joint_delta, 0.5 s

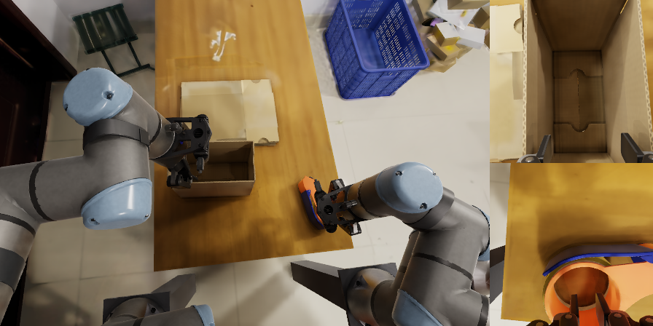R joints -37 -57 -152 -61 90 -45, 234 -215 76, 0 0 -100, 99 14 0, 20. L joints -86 -78 -128 -66 75 99, 366 130 158, -2 -26 -97, -100 7 0, 68. Camera 182 60 743, 29 -8 -95, -11 -99 5

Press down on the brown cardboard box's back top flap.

R499452463585500498499 L500499503499500500520
